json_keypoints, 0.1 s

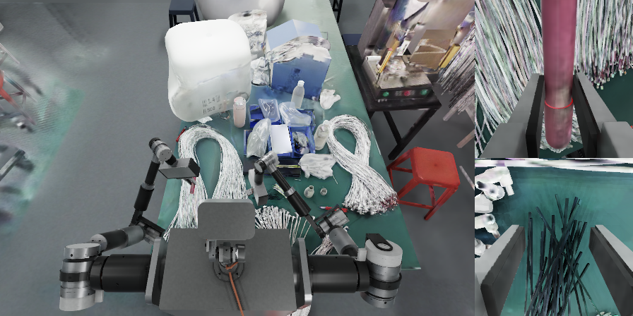R 441 -111 50, -1 -1 -100, 96 27 -1, 35. L 448 186 192, -4 -34 -94, -12 -93 34, 15. Camera -147 -21 1301, 55 0 -84, 1 -100 0
{"right": {"points": [442.0, -109.9, 170.3, 414.3, -118.5, 50.6, 467.7, -103.7, 50.0]}, "left": {"points": [453.4, 226.7, 304.7, 446.1, 169.9, 197.8, 450.2, 202.7, 185.9]}}

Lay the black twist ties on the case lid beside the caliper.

{"right": {"points": [442.8, -111.1, 178.6, 419.2, -117.5, 58.8, 465.0, -104.7, 58.5]}, "left": {"points": [453.3, 226.6, 304.6, 446.2, 171.5, 197.1, 449.9, 201.0, 186.4]}}
